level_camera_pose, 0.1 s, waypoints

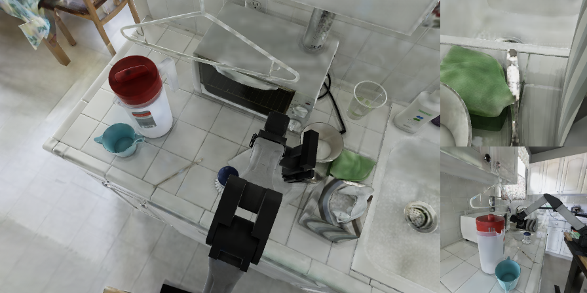R 247 781 261, 88 44 -19, -23 3 -97, 48. Camera 800, -1 91 41, 100 1 0
R562695315588544481477503403048

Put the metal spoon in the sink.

R562697315588545482478503402049
